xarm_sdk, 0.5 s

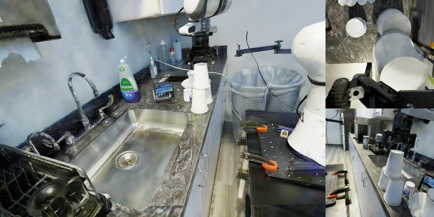R 408 -215 193, 0 -1 -100, -100 5 0, 88. Camera 277 564 431, 37 -80 -48, -93 -35 -14
arm.set_servo_cartesian([408.4, -215.5, 192.6, 179.9, -0.4, -93.0])
arm.set_gripper_position(850)

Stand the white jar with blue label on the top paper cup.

arm.set_servo_cartesian([416.0, -219.7, 244.5, 179.6, 0.3, -90.7])
arm.set_gripper_position(848)
